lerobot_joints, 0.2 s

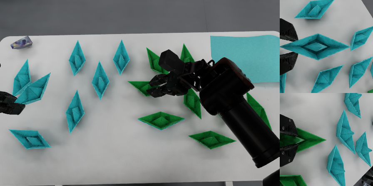R joints -41 -23 44 -75 -3 33 54, 545 -28 39, 18 64 -74, 96 -27 0, 18. L joints -24 74 -23 -110 42 65 -35, 445 390 125, 31 -26 -92, -64 -77 0, 23. Camera 152 1 857, 42 1 -91, 1 -100 0
{"right_j1.pos": -41.4, "right_j2.pos": -23.0, "right_j3.pos": 44.0, "right_j4.pos": -75.0, "right_j5.pos": -3.1, "right_j6.pos": 33.0, "right_j7.pos": 53.7, "right_grip.pos": 19, "left_j1.pos": -24.2, "left_j2.pos": 73.9, "left_j3.pos": -22.6, "left_j4.pos": -110.1, "left_j5.pos": 42.2, "left_j6.pos": 64.7, "left_j7.pos": -35.1, "left_grip.pos": 24}

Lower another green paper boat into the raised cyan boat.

{"right_j1.pos": -41.4, "right_j2.pos": -23.0, "right_j3.pos": 44.0, "right_j4.pos": -74.9, "right_j5.pos": -3.1, "right_j6.pos": 33.0, "right_j7.pos": 53.7, "right_grip.pos": 15, "left_j1.pos": -30.5, "left_j2.pos": 71.1, "left_j3.pos": -30.2, "left_j4.pos": -113.2, "left_j5.pos": 32.8, "left_j6.pos": 63.0, "left_j7.pos": -43.8, "left_grip.pos": 20}
